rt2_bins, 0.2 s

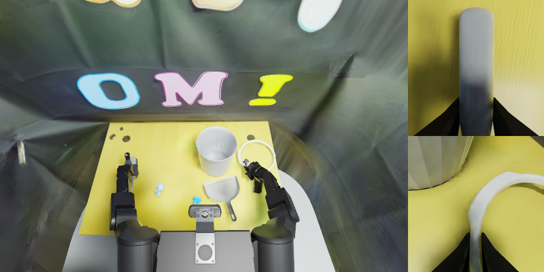R 553 -259 36, 66 40 -64, 68 -69 27, 13. L 529 445 50, 41 6 -91, 15 -99 1, 34. Camera -102 -6 1347, 56 1 -83, -1 -100 -2

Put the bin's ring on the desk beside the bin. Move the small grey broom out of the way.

0 128 128 125 128 129 127 231 129 128 127 128 128 129 176
